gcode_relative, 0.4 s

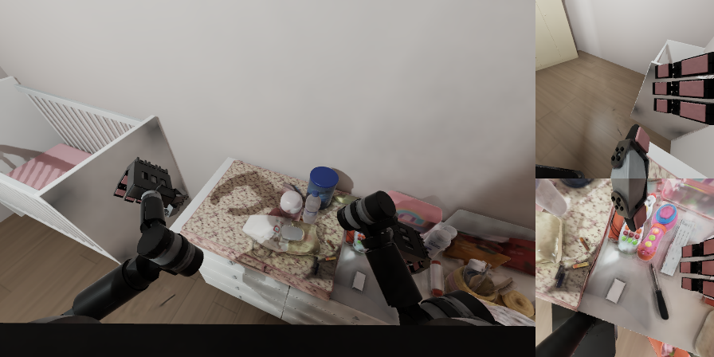R 495 -430 105, 76 -36 -54, -65 -40 -65, 103, tips -34 88 163, 31 196 216, 26 223 192, 27 242 161. L 525 384 278, 40 -9 -91, -39 -92 -8, 61, tips -24 -98 158, -22 -160 172, -29 -182 148, -27 -201 120. Base. Camera 111 -2 862, 68 -1 -73, 0 -100 1

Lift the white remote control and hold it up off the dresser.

T1 G91 G1 X0.9 Y0.0 Z-4.5 A-0.1 B-0.1 C0.0 S103.0
T2 G91 G1 X0.0 Y0.0 Z0.0 A0.0 B0.0 C0.0 S60.7
